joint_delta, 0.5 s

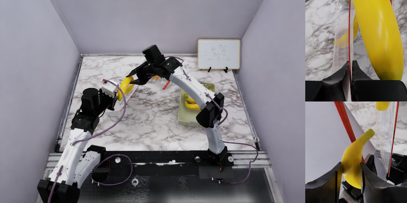R joints 44 121 128 -52 -17 94, 346 135 272, 28 67 -68, -58 -45 -68, 32. L joints -11 45 40 -19 16 12, 273 216 217, 82 -43 -38, -50 -86 -8, 2. Camera -163 41 951, 49 -1 -87, -1 -100 1

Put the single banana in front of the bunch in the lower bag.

R494506506486508498487 L503499502500480503498
